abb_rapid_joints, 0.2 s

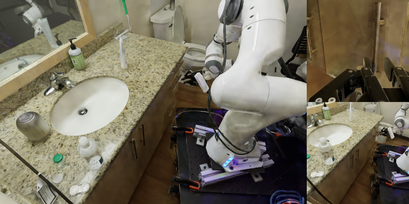R joints -97 54 4 -108 92 135 -68, 598 107 -172, 31 72 -62, 24 57 78, 28. Camera -356 276 608, 68 4 -73, 6 -100 0
MoveAbsJ [-97.1,53.7,4.4,-107.7,92.4,135.4,-67.8], vmax, fine, tool0;
g_MoveTo 28.4;

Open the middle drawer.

MoveAbsJ [-96.7,54.4,4.7,-107.1,92.7,135.8,-67.9], vmax, fine, tool0;
